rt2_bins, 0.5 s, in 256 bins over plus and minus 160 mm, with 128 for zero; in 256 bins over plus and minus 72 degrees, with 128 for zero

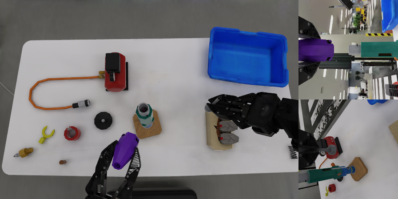R 436 -170 313, 35 59 -73, -88 48 -3, 7. L 322 57 365, 94 -33 0, 33 94 0, 44. Camera 302 -1 849, 27 1 -96, 0 -100 -1

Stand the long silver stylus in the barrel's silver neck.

0 121 210 173 127 130 157 255 128 128 128 128 128 128 174
